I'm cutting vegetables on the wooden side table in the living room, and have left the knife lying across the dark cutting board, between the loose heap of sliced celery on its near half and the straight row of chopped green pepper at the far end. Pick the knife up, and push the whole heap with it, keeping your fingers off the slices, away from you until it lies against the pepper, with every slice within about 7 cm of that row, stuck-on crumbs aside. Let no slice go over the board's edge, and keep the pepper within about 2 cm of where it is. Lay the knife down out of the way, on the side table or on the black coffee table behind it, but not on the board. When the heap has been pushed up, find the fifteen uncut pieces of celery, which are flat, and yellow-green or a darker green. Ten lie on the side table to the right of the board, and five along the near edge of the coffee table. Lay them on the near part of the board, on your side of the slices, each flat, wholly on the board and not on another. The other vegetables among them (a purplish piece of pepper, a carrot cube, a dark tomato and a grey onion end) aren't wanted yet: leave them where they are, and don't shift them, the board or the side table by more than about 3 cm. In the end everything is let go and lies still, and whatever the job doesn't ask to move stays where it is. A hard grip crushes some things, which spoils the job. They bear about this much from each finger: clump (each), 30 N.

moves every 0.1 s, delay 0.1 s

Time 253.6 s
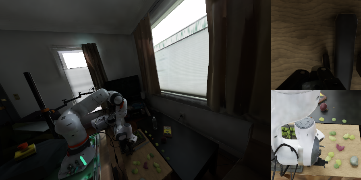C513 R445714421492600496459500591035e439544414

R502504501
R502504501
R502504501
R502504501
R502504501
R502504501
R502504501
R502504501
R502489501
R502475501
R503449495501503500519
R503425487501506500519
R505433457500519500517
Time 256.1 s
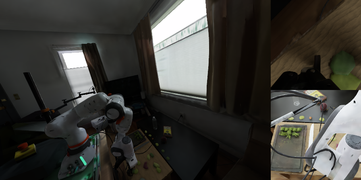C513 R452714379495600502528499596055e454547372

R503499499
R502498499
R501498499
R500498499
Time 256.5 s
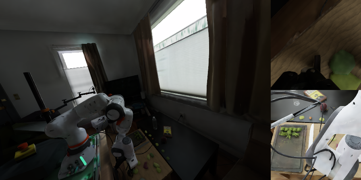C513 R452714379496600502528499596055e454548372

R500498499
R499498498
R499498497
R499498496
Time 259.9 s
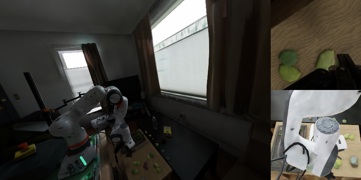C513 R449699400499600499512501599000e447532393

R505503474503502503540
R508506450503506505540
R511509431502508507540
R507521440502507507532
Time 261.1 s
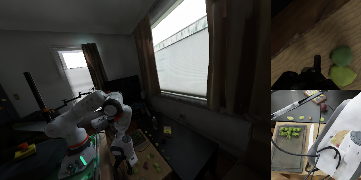C513 R451708378493600503521498598054e453540371

R502507503
R500507503
R500505502
R499503500
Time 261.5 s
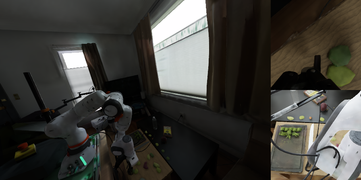C513 R452709379493600504520498598054e453541371

hold
R500500498
R500499498
R500499498
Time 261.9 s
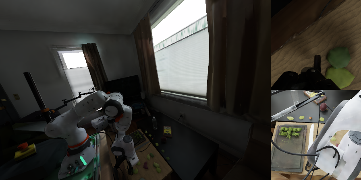C513 R452710379492600503520498598054e454542371

hold
hold
hold
hold
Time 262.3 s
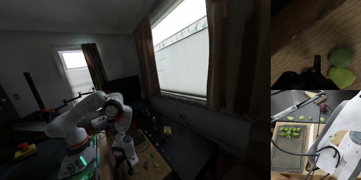C513 R452710379492600503520498598054e454542371

R497504501
R494508502
R495512502
R496515502
R500513501
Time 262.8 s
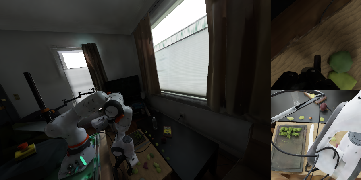C513 R450711379491600503520499598054e454543372

R502509500
R503506500
R503503500
R502503500
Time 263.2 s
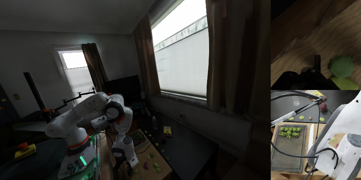C513 R450713379491600503520499598054e454545372

R502502500
R502502500
R502502500
hold
hold
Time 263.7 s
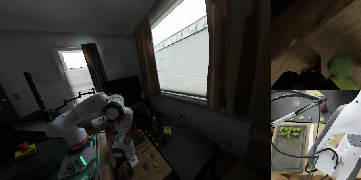C513 R450714379492600503520498598054e454546372

hold
hold
hold
hold
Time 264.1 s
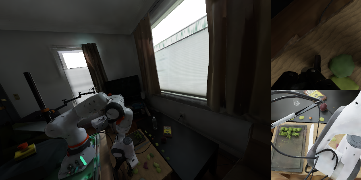C513 R451714379492600503520498598054e454547372

R500499500500500500460
R500499500500500500460
R500499500500500500460
R499499500500500500460
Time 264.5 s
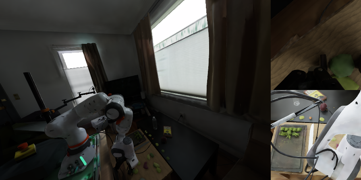C513 R451714379493600503520499598031e454546372

R500499502500500500470
R500499503500500500471
R500499502500500500471
R500499502500500500471
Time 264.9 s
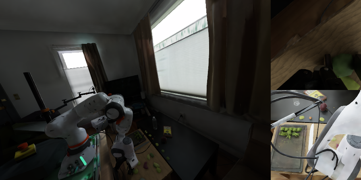C513 R451714379493600503520499598030e454546372

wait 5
R500485499
R500471499
R495457517500496500490
R489446535500493501490
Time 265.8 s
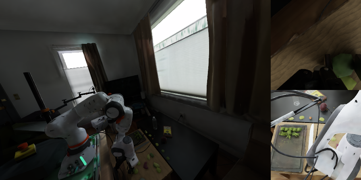C513 R452710380494600503519498598030e453543375

R481454560499488501490
R474466577499484501490
R470479586498482502490
R469488587497482502490
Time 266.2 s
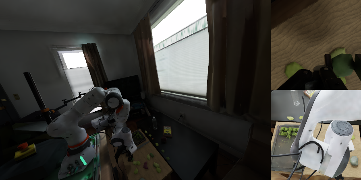C513 R448700402495600504505496600030e447534390

R472493585497482502490
R477495584498482501490
R481496584498482501490
R483496584498483501490
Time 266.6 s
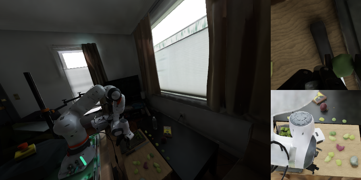C513 R440699431495600503485497599030e434531414

R484497583498483501490
R485497584498482500490
R486501582498483500490
R487505580497483500490
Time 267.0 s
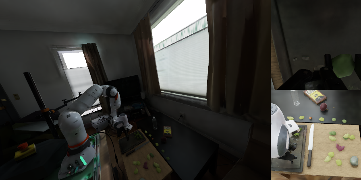C513 R435698455495600502468496595030e421530428

R492518557497488500490
R498532535497492500490
R504538511497496501490
R508539498497499501490
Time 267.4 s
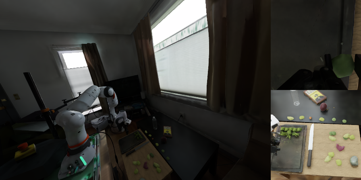C513 R430701476496600501456497590030e410534437

R509529494
R507518496
R505509499
R504505499
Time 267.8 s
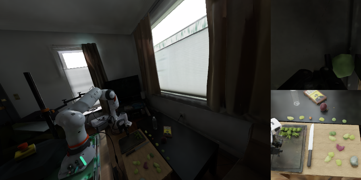C513 R431707475496600500457498590030e410540438

R503504498
R503504497
R502504496
R502503497
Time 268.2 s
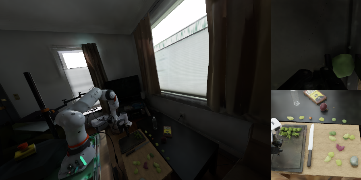C513 R432707475496600500457498590030e410541438

R501502498
hold
hold
hold
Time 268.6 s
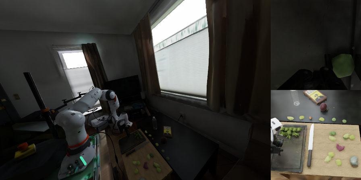C513 R432708474495600499457499590030e410542438

hold
hold
hold
hold
R499502501500500500514
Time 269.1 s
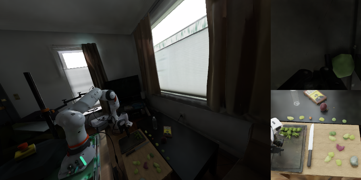C513 R432708474495600499456499590030e411542438

R499505501500500500509
R499492500500500500526
R500479499500500500519
R506471478501498500514
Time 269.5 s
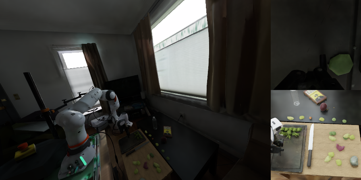C513 R433708474495600499456499590052e412540437

R512464456500497500500
R519469430500495500500
R523476415501495499500
R523483408502494498500
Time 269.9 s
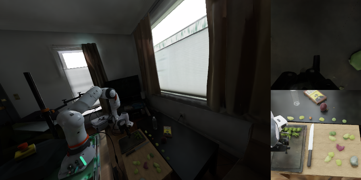C513 R437703463495600498453499588056e416536433

R521488408503494498500
R520489411503494498500
R520489414503494498500
R521489416503494497500
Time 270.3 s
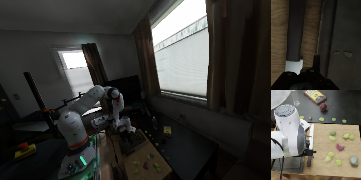C513 R445702432495600499447498585056e433533417

R522490416503493497500
R523491415502493497500
R524493415502493497500
R525494416502494496500
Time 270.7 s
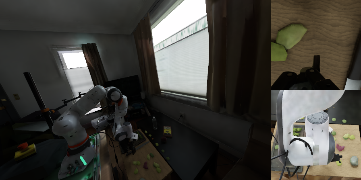C513 R452702406495600500441497580056e444533399

R525495417502494496500
R521509430502495496500
R517523443502496496500
R511534468502497497500
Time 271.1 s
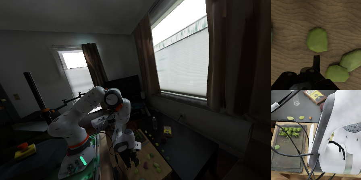C513 R458702383496600500437497578056e450534383

R508541488502498497500
R506536501501499496500
R506530505501499496500
R507518505501499496500
